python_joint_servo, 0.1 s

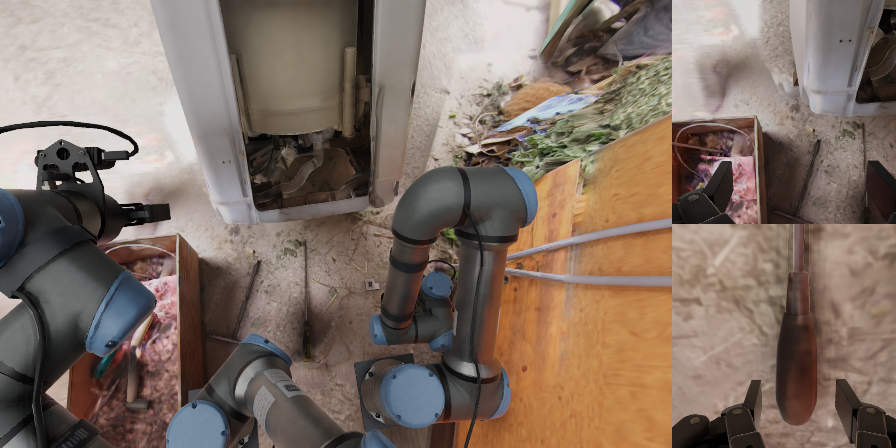R joints -96 -143 -157 21 92 9, 180 -354 67, -17 5 -98, -27 -96 0, 52. L joints -46 -54 -111 -85 70 41, 374 258 672, 47 -4 -88, -4 -100 2, 88. Camera 74 -4 1242, 38 -13 -92, -16 -98 8
right.servo_j([-1.670, -2.499, -2.743, 0.360, 1.601, 0.151])
right.gripper.move(0.052)
left.servo_j([-0.803, -0.935, -1.944, -1.486, 1.215, 0.724])
left.gripper.move(0.088)

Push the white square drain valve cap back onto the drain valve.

right.servo_j([-1.676, -2.412, -2.755, 0.282, 1.600, 0.147])
